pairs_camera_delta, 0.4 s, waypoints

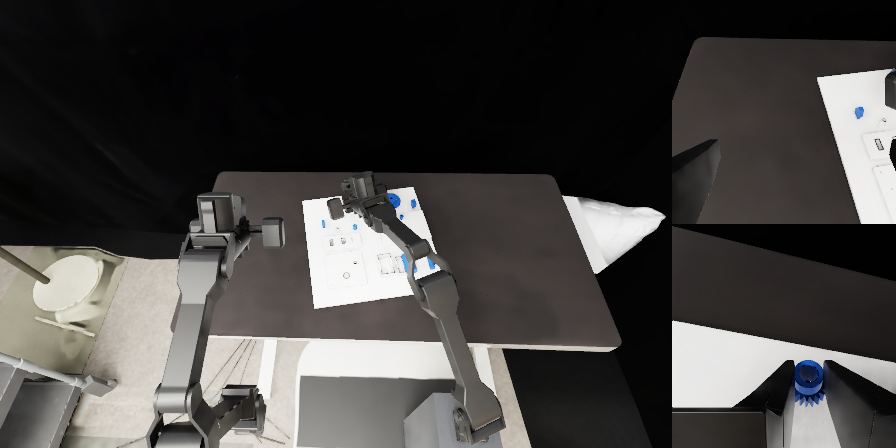R 47 -86 1138, -28 -28 92, 93 -31 19, 13. L -197 0 795, 3 -29 96, 100 -1 -4, 86. Camera 945, -3 -57 -82

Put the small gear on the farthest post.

R: position x=-2 y=-1 z=+9 rotation rx=+0.1 ry=-0.1 rz=-0.4 grip=-5 | L: position x=+0 y=+0 z=+0 rotation rx=+0.0 ry=+0.0 rz=+0.0
